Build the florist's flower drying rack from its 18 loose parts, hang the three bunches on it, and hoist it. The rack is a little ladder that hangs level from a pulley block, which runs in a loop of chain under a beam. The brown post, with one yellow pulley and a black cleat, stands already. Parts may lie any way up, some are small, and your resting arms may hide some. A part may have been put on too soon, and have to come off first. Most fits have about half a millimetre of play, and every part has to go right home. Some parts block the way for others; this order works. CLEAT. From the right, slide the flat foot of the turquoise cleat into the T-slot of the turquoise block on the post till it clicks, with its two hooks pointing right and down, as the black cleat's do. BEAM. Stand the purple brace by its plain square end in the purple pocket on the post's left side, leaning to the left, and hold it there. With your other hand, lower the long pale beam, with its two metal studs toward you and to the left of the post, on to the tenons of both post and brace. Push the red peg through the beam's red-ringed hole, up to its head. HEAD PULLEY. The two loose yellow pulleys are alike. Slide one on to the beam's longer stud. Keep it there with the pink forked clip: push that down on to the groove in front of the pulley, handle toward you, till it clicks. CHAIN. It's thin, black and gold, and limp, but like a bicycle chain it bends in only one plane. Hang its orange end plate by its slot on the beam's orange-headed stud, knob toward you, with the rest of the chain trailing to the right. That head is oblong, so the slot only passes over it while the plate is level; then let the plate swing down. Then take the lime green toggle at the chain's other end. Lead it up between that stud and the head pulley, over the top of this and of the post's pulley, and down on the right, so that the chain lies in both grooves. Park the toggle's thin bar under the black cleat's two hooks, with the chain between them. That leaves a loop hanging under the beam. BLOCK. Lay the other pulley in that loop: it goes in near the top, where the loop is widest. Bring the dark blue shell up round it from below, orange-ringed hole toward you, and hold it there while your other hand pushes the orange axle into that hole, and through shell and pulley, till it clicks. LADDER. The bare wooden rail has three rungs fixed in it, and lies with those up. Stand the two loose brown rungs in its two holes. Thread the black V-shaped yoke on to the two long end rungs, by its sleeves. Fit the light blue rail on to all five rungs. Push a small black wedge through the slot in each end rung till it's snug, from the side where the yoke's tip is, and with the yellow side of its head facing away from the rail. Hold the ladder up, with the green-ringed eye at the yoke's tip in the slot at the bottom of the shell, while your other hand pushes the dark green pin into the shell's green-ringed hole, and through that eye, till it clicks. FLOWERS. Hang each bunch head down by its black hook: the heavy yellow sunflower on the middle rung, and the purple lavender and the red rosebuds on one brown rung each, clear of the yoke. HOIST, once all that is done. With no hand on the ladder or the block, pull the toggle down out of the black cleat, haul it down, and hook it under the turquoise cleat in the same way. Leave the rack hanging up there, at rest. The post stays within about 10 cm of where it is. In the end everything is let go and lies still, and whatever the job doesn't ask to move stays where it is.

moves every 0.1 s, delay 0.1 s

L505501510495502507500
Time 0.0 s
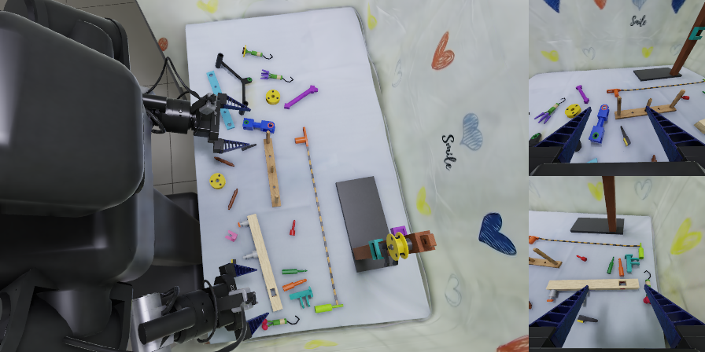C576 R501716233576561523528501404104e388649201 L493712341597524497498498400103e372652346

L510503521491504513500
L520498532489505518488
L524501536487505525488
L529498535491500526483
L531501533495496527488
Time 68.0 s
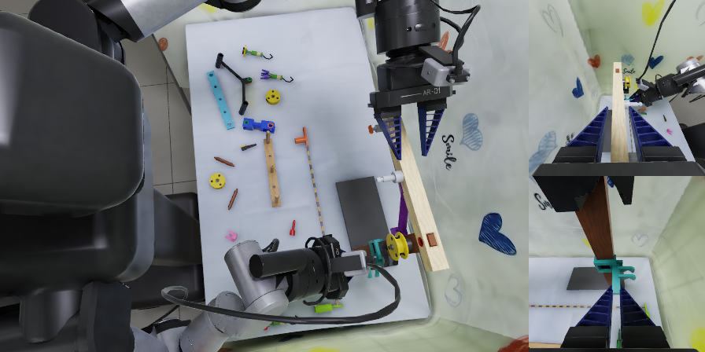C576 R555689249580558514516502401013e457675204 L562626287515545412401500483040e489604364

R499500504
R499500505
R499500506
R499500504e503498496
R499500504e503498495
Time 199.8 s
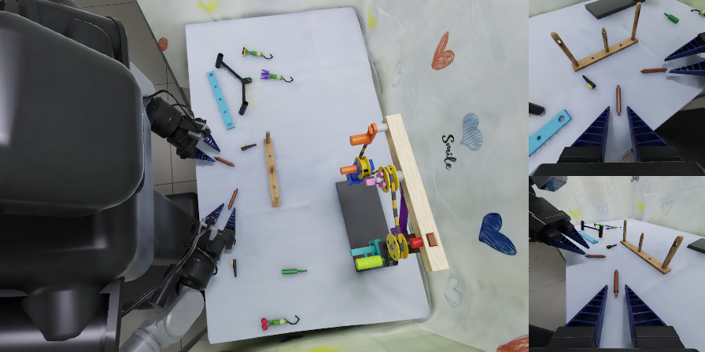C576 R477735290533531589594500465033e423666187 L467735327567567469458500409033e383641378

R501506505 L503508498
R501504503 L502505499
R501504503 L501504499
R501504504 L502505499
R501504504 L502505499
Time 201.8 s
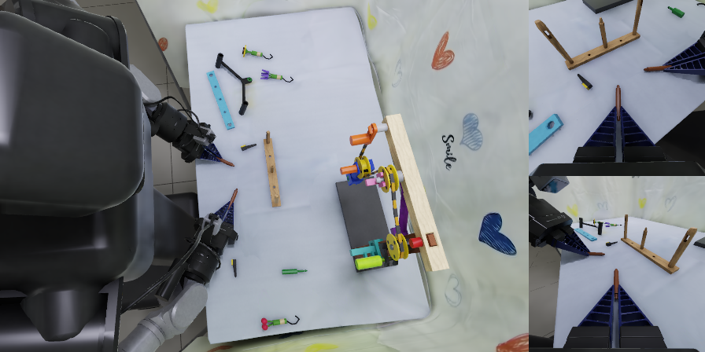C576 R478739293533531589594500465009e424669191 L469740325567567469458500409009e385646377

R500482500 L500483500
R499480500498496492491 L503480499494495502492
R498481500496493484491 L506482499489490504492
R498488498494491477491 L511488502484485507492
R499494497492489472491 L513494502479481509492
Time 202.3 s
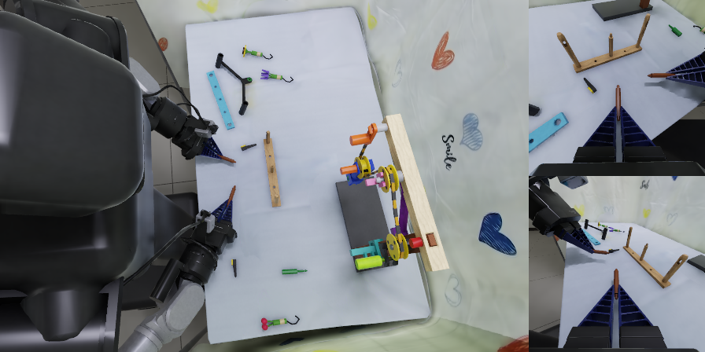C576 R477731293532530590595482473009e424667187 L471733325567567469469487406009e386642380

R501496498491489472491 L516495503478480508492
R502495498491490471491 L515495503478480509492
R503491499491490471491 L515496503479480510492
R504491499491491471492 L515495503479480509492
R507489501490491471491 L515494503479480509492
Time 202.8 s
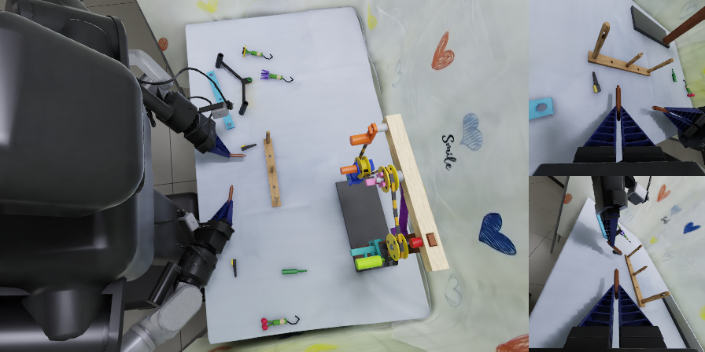C576 R478728293529529591572431499009e418666189 L478731326567566467512446416009e389643382

R508489501488491472492e502498496 L514495504479480510492
R511487502487490471492 L514495504479480510492
R512486505486490472491 L514496505479479510492
R512488506486490476492 L514495504480479510492
R508490505491493485491 L509497502489488506492
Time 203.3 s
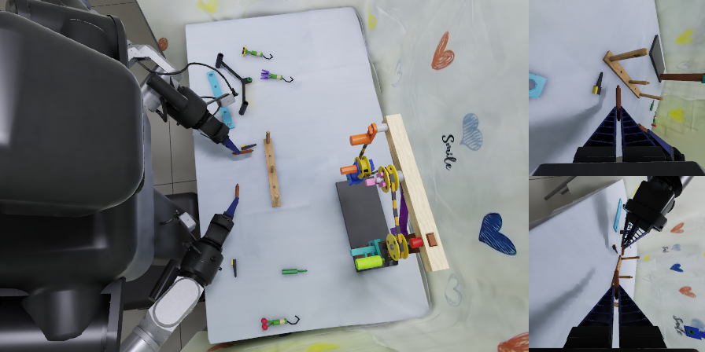C576 R483723294529537588526408530009e421666187 L485728327567566467551426457009e391645383

R508488507491492484491 L509496501488488506492
R507493504492495488492 L506497501490491505492
R514492503489493486491 L509496502489488505492
R516493505482487481491 L512496503482481509492
R523490507480486480491 L514496503480478511492
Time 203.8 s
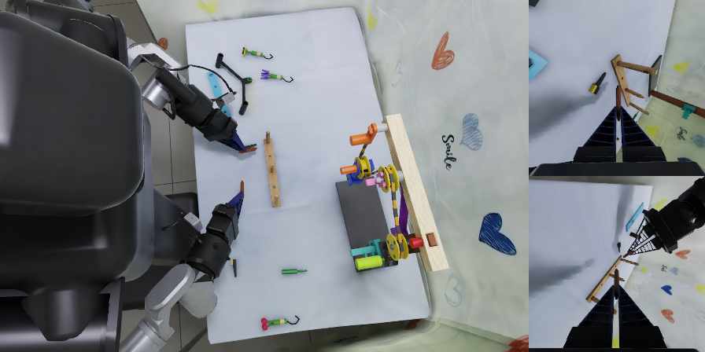C576 R488720296527548584492415551009e424668189 L489727328567567467568427490009e392647381

R522492508480484481491 L514497503481478511492
R521494509480482483491 L515495501480478510492
R520497509479480484491 L515495502480478510492
R519500510479479485491 L515497502481478510492
R518503510478478486491 L515497501481477511492
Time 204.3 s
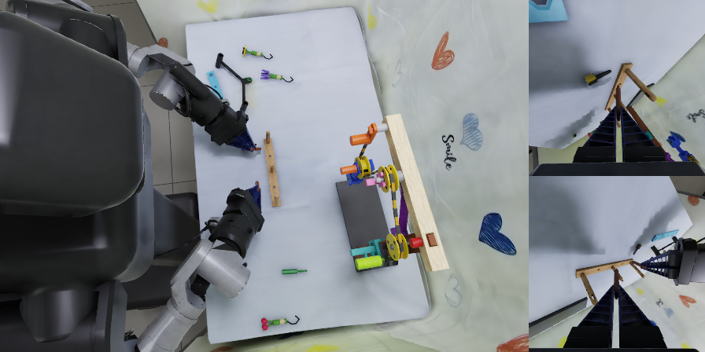C576 R498719299520571567448449569009e440675199 L495726329565569469574450545009e391655374

R516507509478477488491 L516498500481477511492
R516508509478477489491 L517497500482477510492
R516511507478476491491 L516499500482476510492
R515512507478476492491 L517500500483476510492
R512510504484484494491e548477520 L513500500488484507492
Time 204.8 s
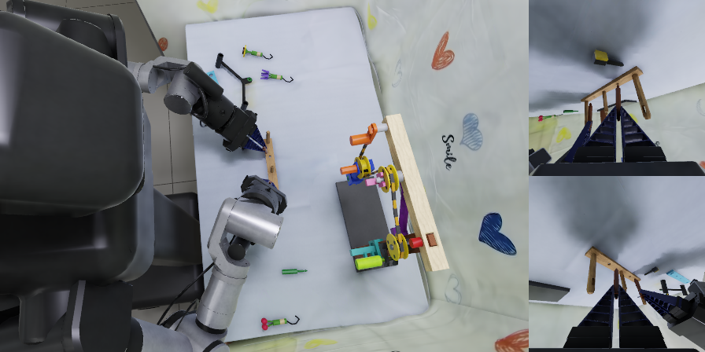C576 R507724303513591540414490551009e470672211 L503726328563573473551488585009e392666359

R506506503491491497491e536479509 L508500500493491504492
R505505498494494498491 L503501501496494503492
R502502500496497499491 L503500501498497501492
L502500501e502500504
Re508494498 Le501499505
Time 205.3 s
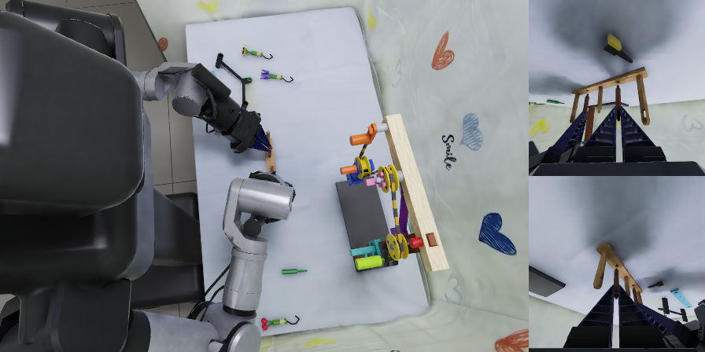C576 R509726304512595529408500539009e483666217 L506726328562574474539500592009e395670352

Re507494496
R501501498
hold
hold
hold
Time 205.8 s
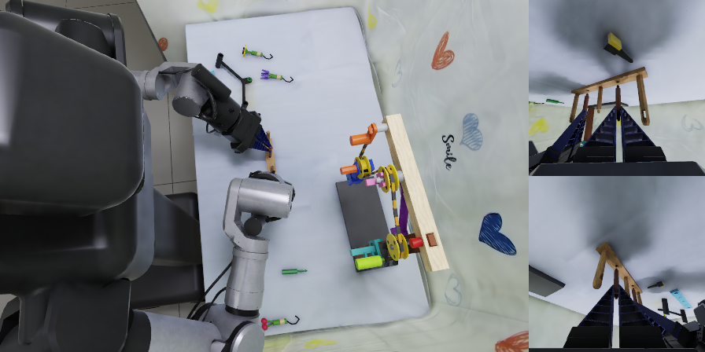C576 R509726304512595528408500539009e485664217 L506726328562574474539500592009e395670353

hold
hold
hold
hold
R500502500 L500502500
R500504500 L500504500
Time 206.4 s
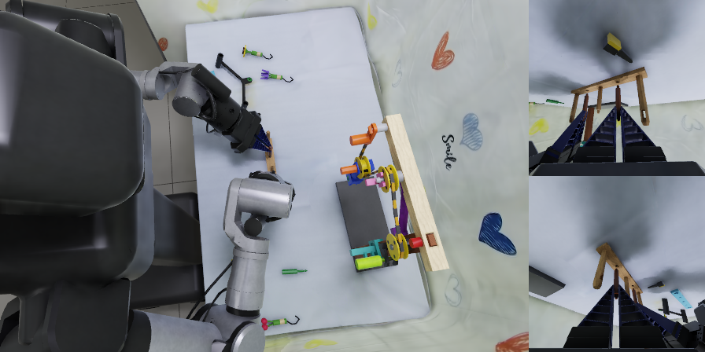C576 R509726304512595528408500539009e485664216 L506726328562574474539500592009e395670353

R500504500 L500503500
R499504500e509491496 L500503499
R499504500e511489496 L500503499
R501505499 L500504500
R500505500 L500505500
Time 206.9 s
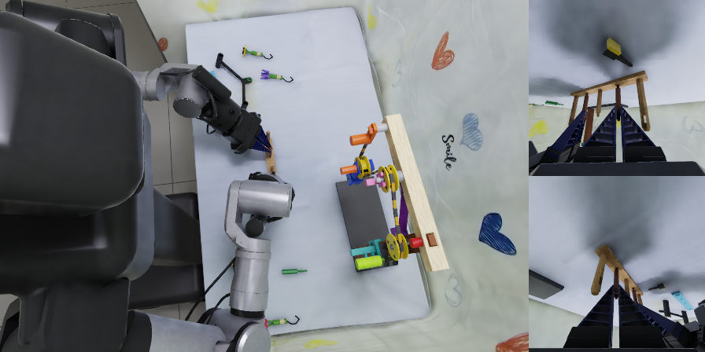C576 R509728304512595528408500539009e488662216 L506728328562574474539500592009e395670353

R500505500 L500505499
R499505500e505495498 L499505499e501499506
R499504500e506494498 L499503500e501499506
hold
R500500500 L500500500
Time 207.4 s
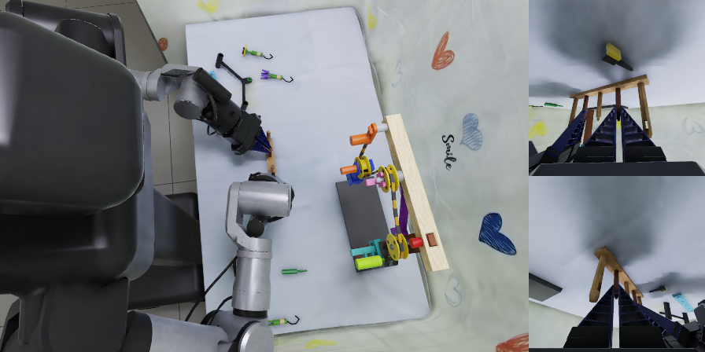C576 R509730305512595528408500539009e489660215 L506730328562574474539500592009e395670354

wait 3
R500500500500500500514 L500500500500500500514
R500500500500500500514 L500500500500500500514
R500500500500500500511 L500500500500500500511
hold
hold
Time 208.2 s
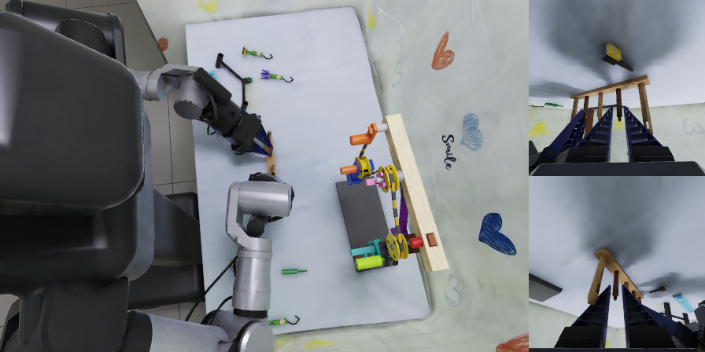C576 R509730304512595528408500539022e489660216 L506730328562574474539500592022e395670355

hold
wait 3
R501491502 L492497503
R501483504 L485495507
R502474506501501500500 L477492512500500501500
R500471507501502501500e516482502 L472490515499499502500
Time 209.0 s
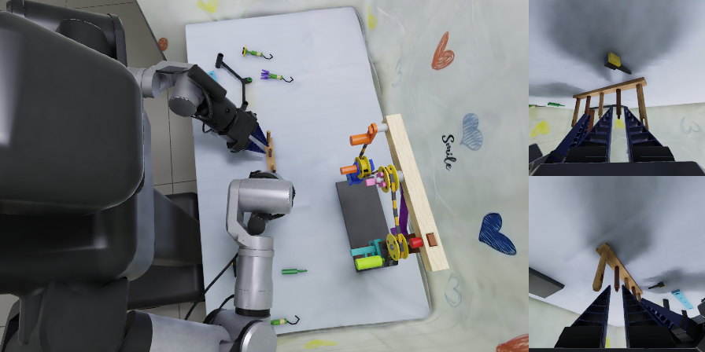C576 R509727305512595528408500539022e490659216 L503729329562574474539500592022e392668356

R493479505505513504500e509490496 L479491532496495511507
R488491500508522507500 L488493548493491521507
R481500495508526510500 L500487557495488520509
R483501493508528510500 L502486557496486519506
R483503490508528510500e484510483 L501489556497483519508
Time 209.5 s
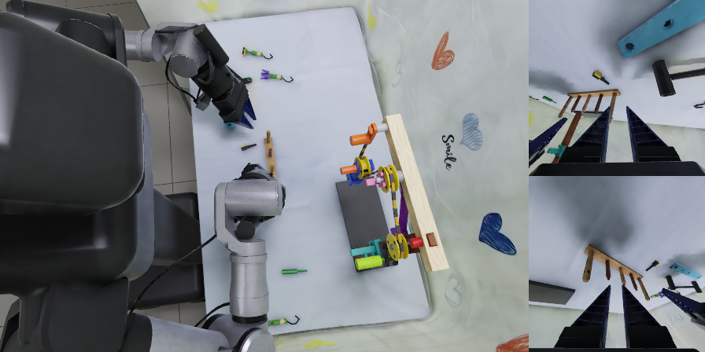C576 R505719305512593534429484568022e489660212 L493724350542587473521519596032e396660372

R484504488508529511500e485508482 L500491557499481519506
R486505485507528510506 L497497556501481521508
R485506483507528511506 L496503556504480522506
R487507480507529511500 L492513552507479523507
R488507479507529511500e473508479 L487522549508480525505
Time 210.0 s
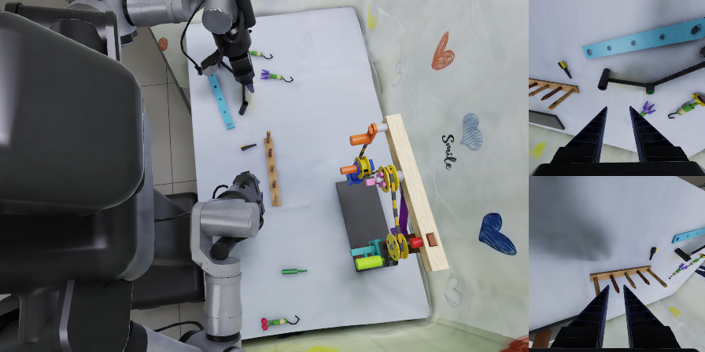C576 R498721298515590540480463591028e476667204 L491723380512598486477517596044e414656385

R488508477507528512500e474504478 L490518532506487518500
R489508476507528512500 L494512518505493510500e519490509
R490508473507529513500 L496508508503496506500e510489509
R490507471507528513500 L497505506502498504500
R491507469507528513505 L499502502
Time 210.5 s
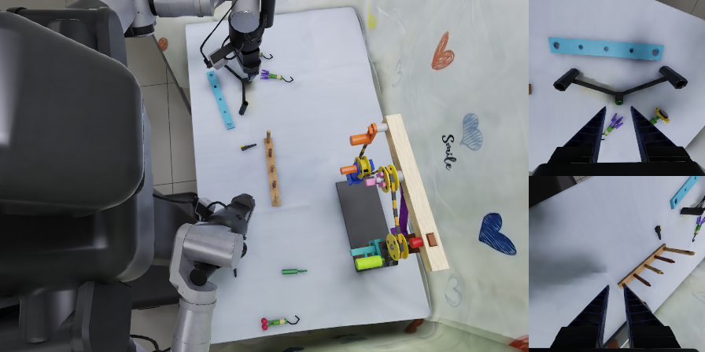C576 R492726285518588543539453579028e459670193 L487730392490599495457500590048e427652390

R491507468508528514505e467491475
R491507464507528516500e470486473
R490507462506526516500 Le500491506
R491505460506525517500 Le500490507
R490504457506525520500
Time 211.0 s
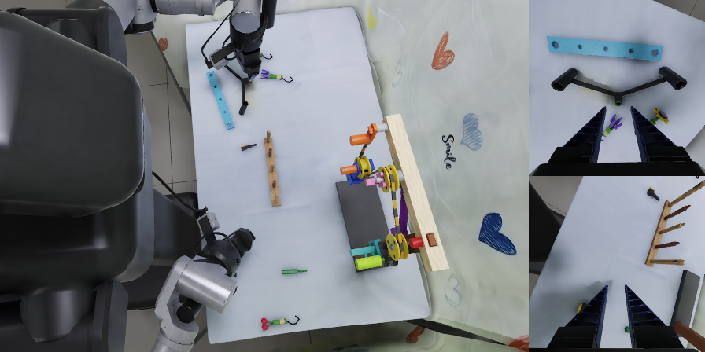C576 R486729267515587546584464541032e442664180 L487730393489599495457500590048e428651391

R492502453504523521506
R491502450503521523506
R495501462501514516500
R499500476499508509500e498490493
R498499488500504506500e499497498 Le500492505
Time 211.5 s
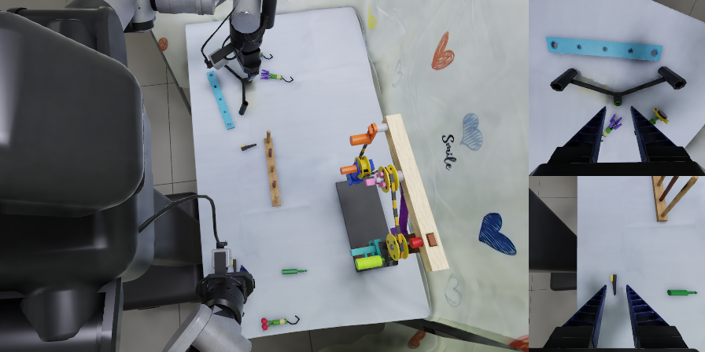C576 R481730247500587550600496507038e437652168 L487731393489599495457499590048e428650392

R500500492500502504500 Le500492505
R499501495
R500501497
hold
hold
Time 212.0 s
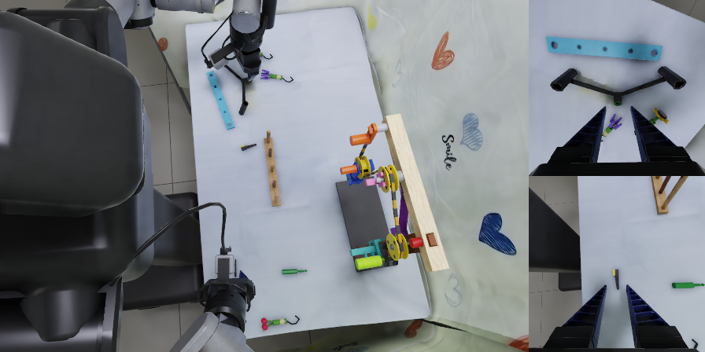C576 R481730244497587550600501504038e437651168 L487731393489599495457499590048e428648393

hold
hold
hold
hold
hold
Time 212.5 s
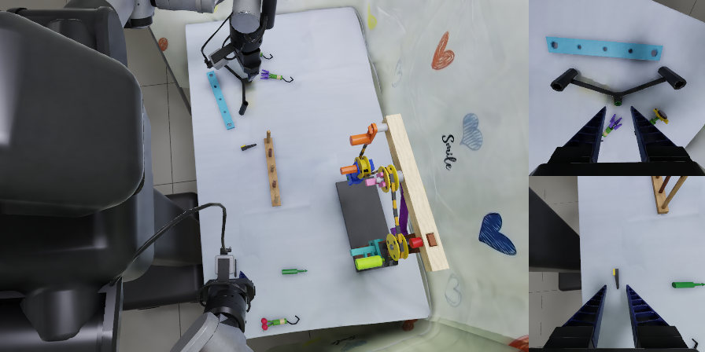C576 R481730244497587550600501504038e437651168 L487731393489599495457500590048e428648393

hold
hold
hold
hold
hold
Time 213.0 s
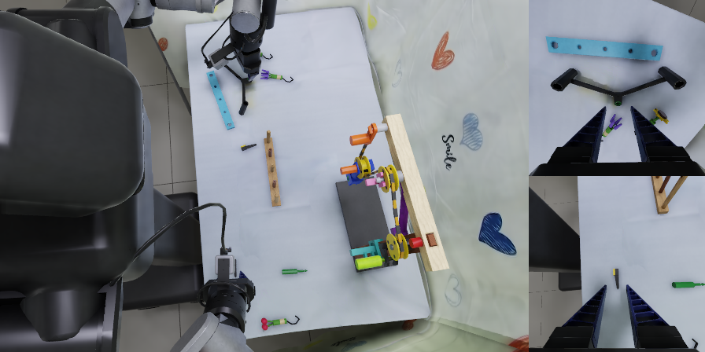C576 R481730244497587550600501504038e437651168 L487731393489599495457500590048e428648393

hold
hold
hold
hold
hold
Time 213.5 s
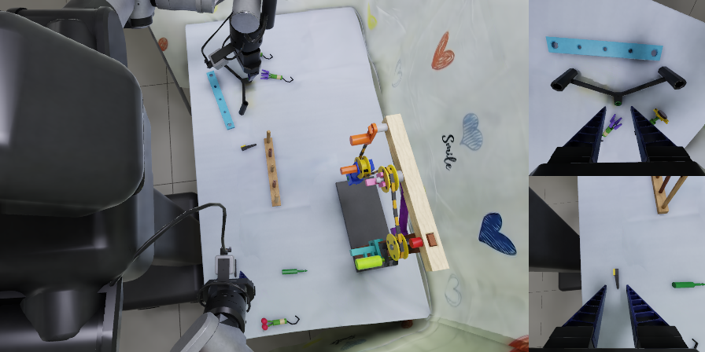C576 R481730244497587550600501504038e437651168 L487731393489599495457500590048e428648393

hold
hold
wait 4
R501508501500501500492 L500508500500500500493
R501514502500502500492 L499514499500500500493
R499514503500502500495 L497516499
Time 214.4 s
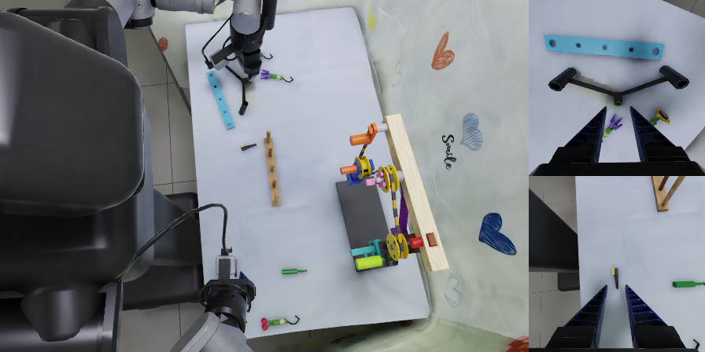C576 R481732244498587550600501503033e436651168 L487732393490599496457500590044e428649392

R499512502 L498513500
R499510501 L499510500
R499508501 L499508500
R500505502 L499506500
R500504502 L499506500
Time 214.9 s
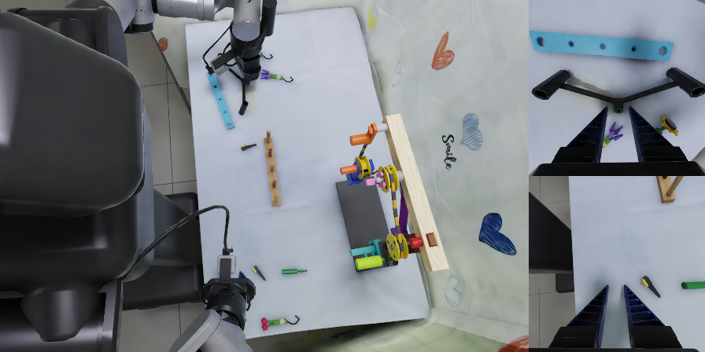C576 R481737244498587549600501502030e435654170 L487737393490599495457500590042e428651391

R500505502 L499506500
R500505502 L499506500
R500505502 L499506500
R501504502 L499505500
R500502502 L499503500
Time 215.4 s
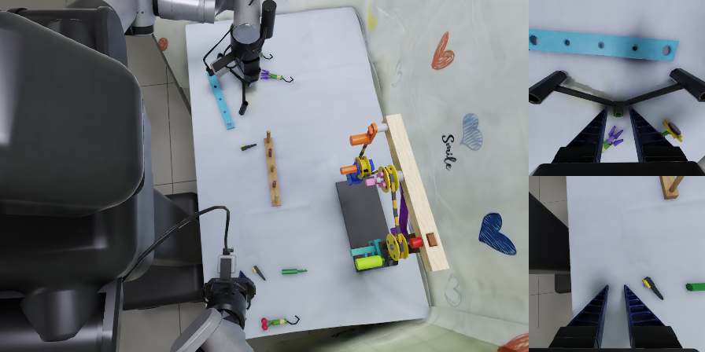C576 R481740244498587549600501502030e435655171 L487740393490599495457500590042e429652390

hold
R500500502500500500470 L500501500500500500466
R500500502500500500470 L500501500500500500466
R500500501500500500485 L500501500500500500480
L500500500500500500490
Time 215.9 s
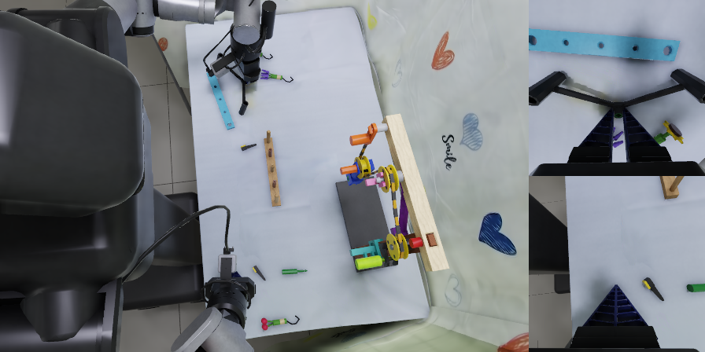C576 R481740245499587549600501502000e435655171 L486740393489599495457500590018e429652390

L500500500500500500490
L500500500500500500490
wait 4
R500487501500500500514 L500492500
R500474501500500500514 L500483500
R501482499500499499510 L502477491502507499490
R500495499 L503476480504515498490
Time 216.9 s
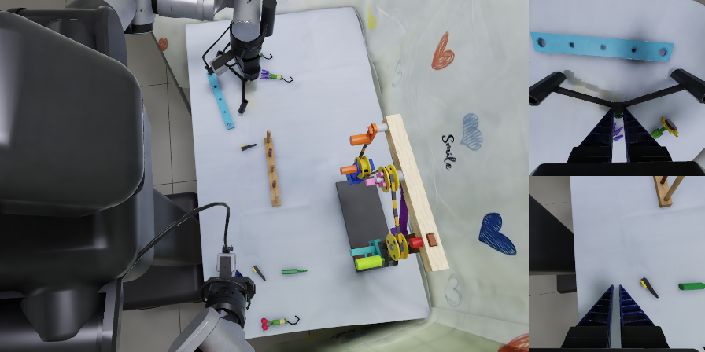C576 R481734245498587549600501502013e436654170 L487736392490599496458499591018e428651391

L504480467504525498490
L505484460505532498490
L505486457505534497490
L504486458504534498490
L503486460503534499490e518491505
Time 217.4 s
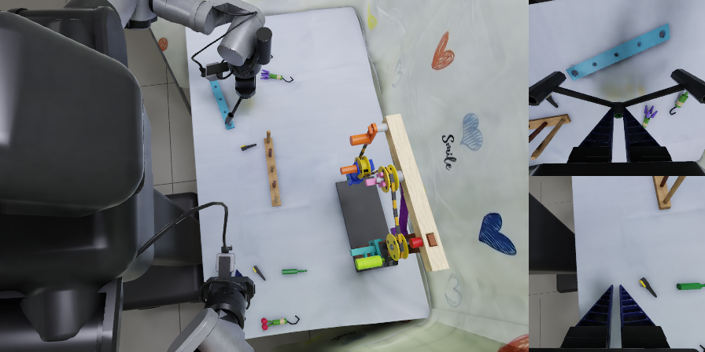C576 R481734245498587549600501502013e436653169 L489727374495600509508492599018e430649392

L504486461503534499490e521489505
L502487463503534499490
L501488464502534500490
L500489465501533501490
L501490466500533501490e525491499
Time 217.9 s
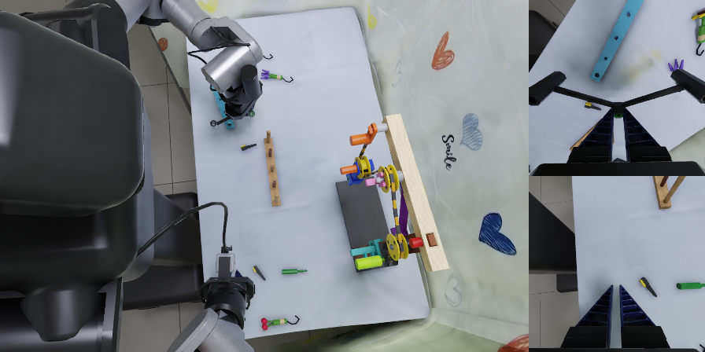C576 R481734245498587549600501502013e436653169 L490721354503599514565488575018e440646392

L501490468500533501490e526488499
L500490472501533501490
L499492472500533502490
L498493472500533502490
L499493475500533502490e525487496
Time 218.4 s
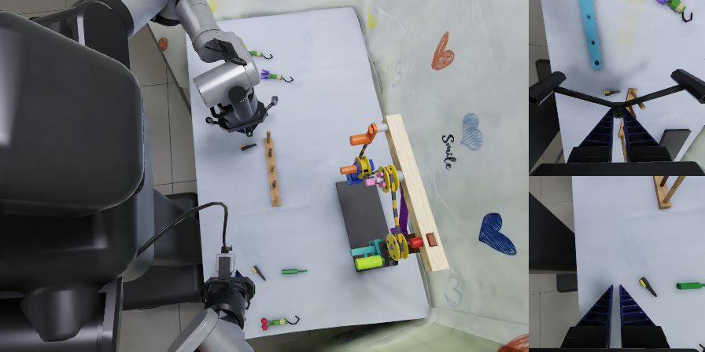C576 R481734245498587549600500502013e436653169 L490716338508599510597490522018e452644390

L499493476499533503490e526484496
L501494481500532503490
L500495481499532504490
L501496481498532505490
L502497483498531505490
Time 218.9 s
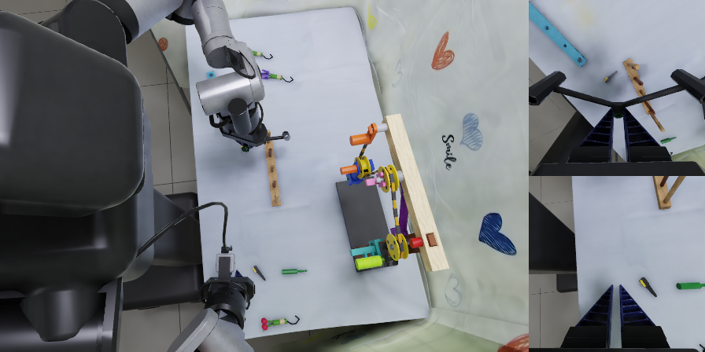C576 R481734245498587549600500502013e436653169 L490713326506600503592496460018e463639386

L503497485498531506490e521487490
L503497487498531506490e522486489
L505498489498531506490
L503499489497531508490
L505499491496529509490
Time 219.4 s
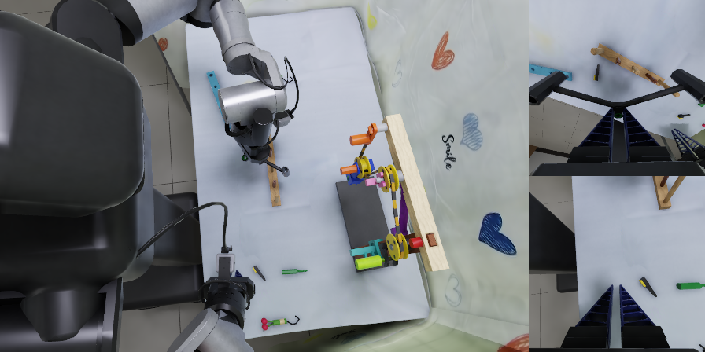C576 R481734245498587549600500502013e436653169 L491712318494600497551501414018e473635380

L506500492496529510490
L505500495498520507490
L504500498499510504490e510493491
L501500500499505503490e507492496
L501500501500503502490
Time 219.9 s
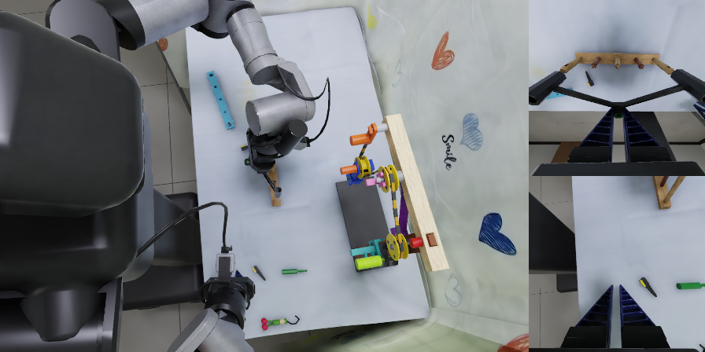C576 R481734245498587549600500502013e436653169 L493712315481598497516500401018e480634373

hold
hold
hold
hold
hold
L500501500
hold
hold
hold
hold
hold
L500501500
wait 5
L500504500
L500507500
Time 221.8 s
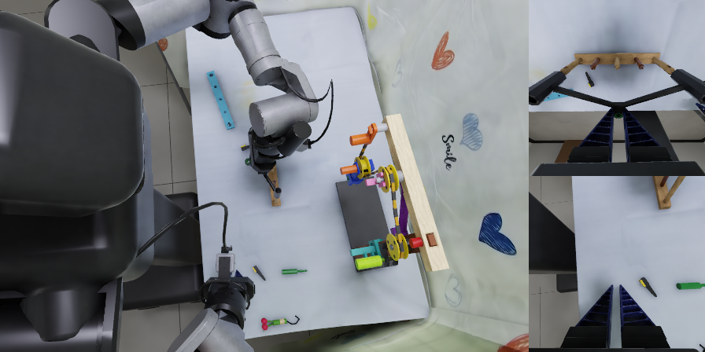C576 R481734245498587549600500502013e436653169 L493713315479598497513500401018e481634372

L499508500
L499508500
L500508500
L500508500
L500508500
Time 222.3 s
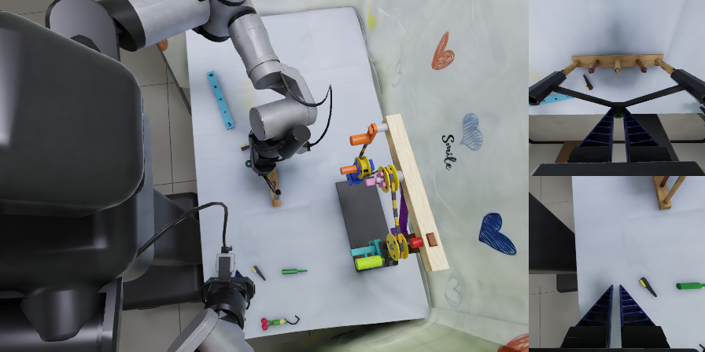C576 R481734245498587549600500502013e436653169 L493717315479598497513500401018e480636372

L499508500
L499508500
L500508500
L500508500
L500508500
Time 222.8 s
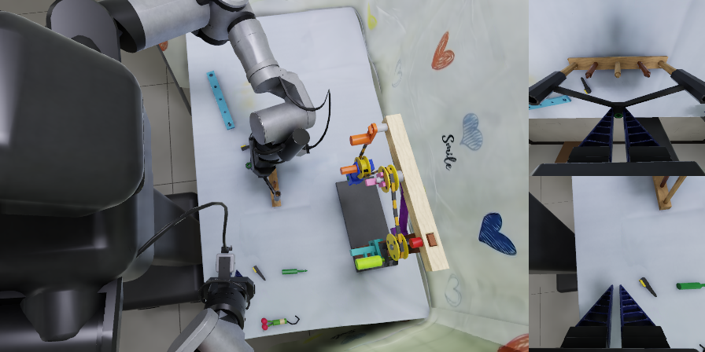C576 R481734245498587549600500502013e436653169 L493721315479598497513500401018e480638371

L500508500
L500508501
L499508501
L499508500
L500508500
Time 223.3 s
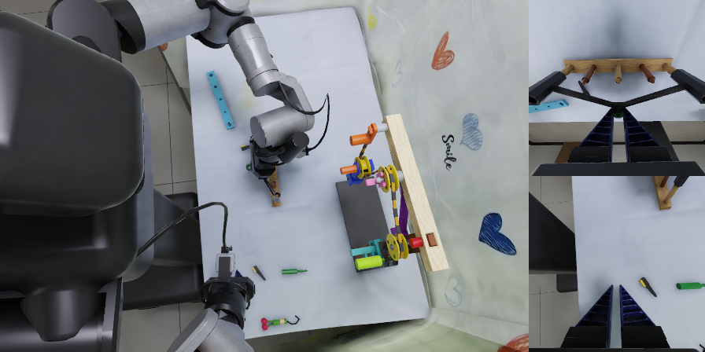C576 R481734245498587549600500502013e436653169 L493725315479598497513500401018e479640370

L500508500
L500508500
L499508500
L499508500
L500508500
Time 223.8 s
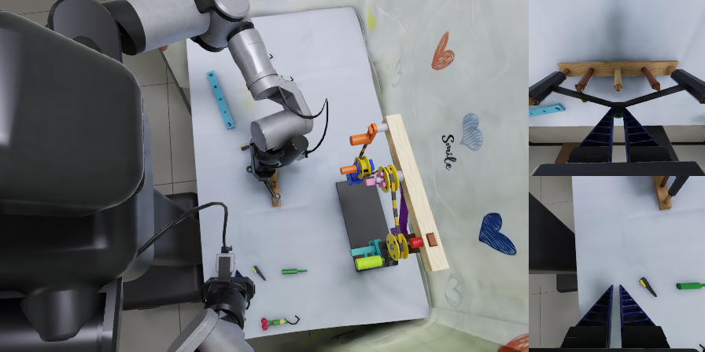C576 R481734245498587549600500502013e436653169 L493729315479598497513500401018e479642369

L500508500
L500507501
L499505501
L500505500
L500506500
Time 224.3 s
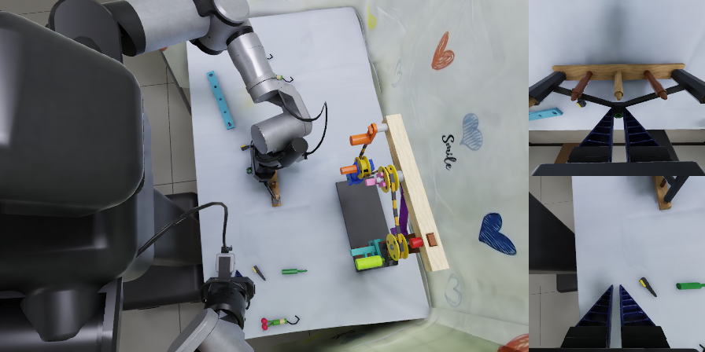C576 R481734245498587549600500502013e436653169 L493733315479598497513500401018e479643369

L500505500
L499502500
hold
hold
hold
L500500500500500500516
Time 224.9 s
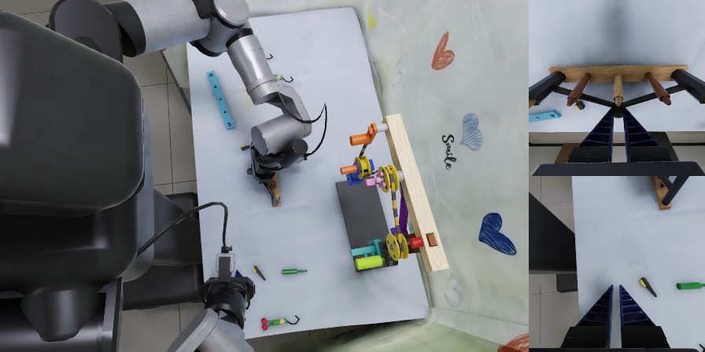C576 R481734245498587549600500502013e436653169 L493734315479598497513500401018e479644368

L500500500500500500516
L500500500500500500511
hold
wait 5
L502492500
L503483501
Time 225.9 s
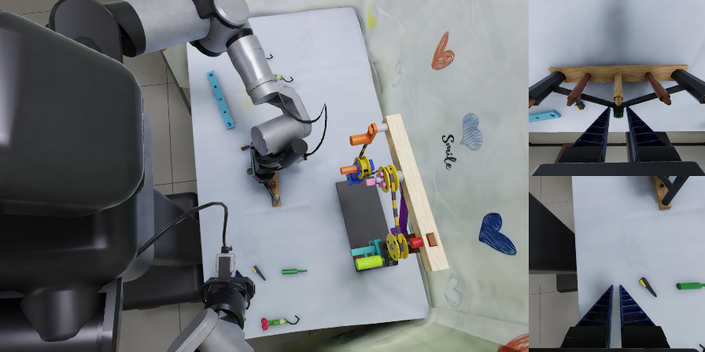C576 R481734245498587549600500502013e436653169 L493734315479598497513500401032e478643369

L505477509497504500500
L503475516495509500500
L495483533491518498507
L487491544487527497507
L480497550489528496508
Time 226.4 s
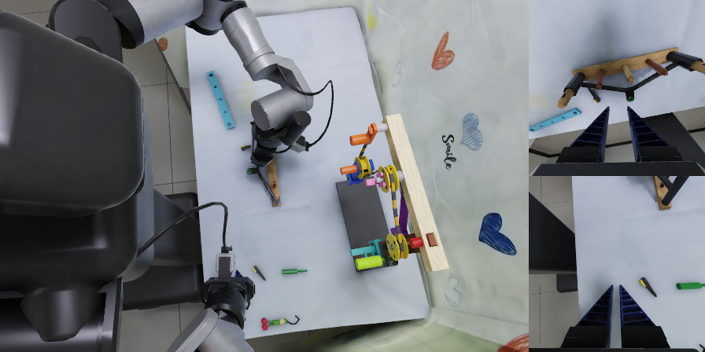C576 R481734245498587549600500502013e436653169 L494725322479597492496491400035e475637377

L480499546489528494505
L477502546491528492507
L475504546492528490505
L472507544495529489508
L472508545498528488506
